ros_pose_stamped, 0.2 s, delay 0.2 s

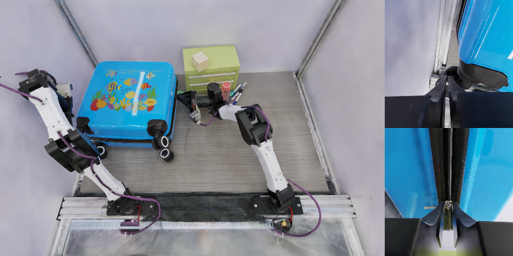R 495 108 116, -3 100 -6, 2 6 100, 11. L 292 540 228, 19 17 -97, 19 -97 -14, 0. Camera -154 9 951, 50 3 -87, 0 -100 -4
right_pose: {position: {x: 0.4950, y: 0.1082, z: 0.1165}, orientation: {x: 0.005, y: -0.727, z: -0.686, w: 0.017}}
right_gripper: {position: 0.0114}
left_pose: {position: {x: 0.2923, y: 0.5403, z: 0.2277}, orientation: {x: -0.988, y: -0.088, z: -0.102, w: 0.078}}
left_gripper: {position: 0.0000}

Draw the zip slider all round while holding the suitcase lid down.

right_pose: {position: {x: 0.4914, y: 0.1119, z: 0.1155}, orientation: {x: 0.008, y: -0.728, z: -0.685, w: 0.025}}
right_gripper: {position: 0.0000}
left_pose: {position: {x: 0.2860, y: 0.5388, z: 0.1837}, orientation: {x: -0.987, y: -0.118, z: -0.073, w: 0.077}}
